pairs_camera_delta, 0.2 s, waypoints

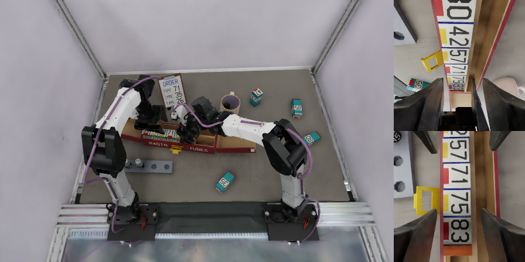R -61 13 985, -77 19 61, 18 -85 49, 62. L -144 -21 966, 14 49 86, 13 -87 48, 57. Camera 965, -5 -49 -87

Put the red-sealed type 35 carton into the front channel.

R: position x=-8 y=-2 z=+2 rotation rx=+1.1 ry=+0.9 rz=-0.6 grip=+1 | L: position x=-9 y=+9 z=-21 rotation rx=+5.2 ry=-0.2 rz=+2.7 grip=+1
